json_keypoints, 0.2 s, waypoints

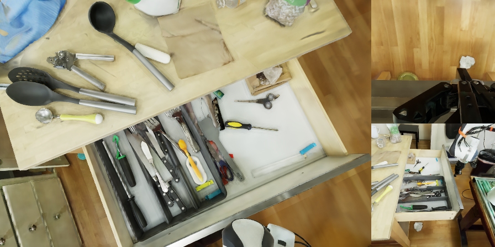R 260 -264 -137, 14 1 -99, -7 100 0, 0. Camera 533 -155 622, 15 -5 -99, -32 -95 0
{"arm": {"points": [243.5, -265.5, -18.4, 260.6, -274.5, -137.3, 259.1, -254.4, -137.3]}}

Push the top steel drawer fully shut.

{"arm": {"points": [244.2, -265.9, -19.4, 261.0, -274.8, -138.3, 259.5, -254.8, -138.3]}}
